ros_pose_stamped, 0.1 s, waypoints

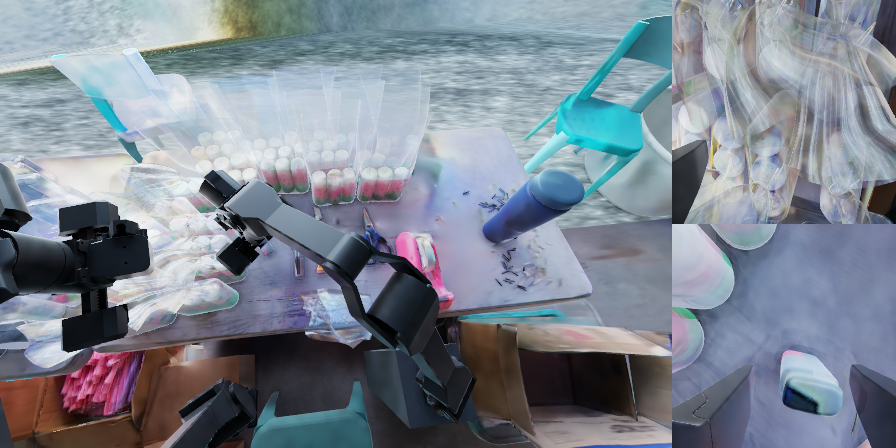R 335 156 69, 19 21 -96, 73 -69 0, 45. L 223 318 236, 21 8 -97, -96 -17 -22, 86. Camera 81 4 635, 44 -5 -89, -10 -99 0
right_pose: {position: {x: 0.3351, y: 0.1555, z: 0.0692}, orientation: {x: -0.909, y: -0.393, z: -0.130, w: 0.057}}
right_gripper: {position: 0.0446}
left_pose: {position: {x: 0.2232, y: 0.3176, z: 0.2363}, orientation: {x: -0.762, y: 0.637, z: -0.055, w: 0.098}}
left_gripper: {position: 0.0860}

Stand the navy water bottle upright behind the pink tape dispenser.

right_pose: {position: {x: 0.3346, y: 0.1549, z: 0.0856}, orientation: {x: -0.908, y: -0.393, z: -0.132, w: 0.056}}
right_gripper: {position: 0.0449}
left_pose: {position: {x: 0.2236, y: 0.3170, z: 0.2355}, orientation: {x: -0.763, y: 0.637, z: -0.055, w: 0.097}}
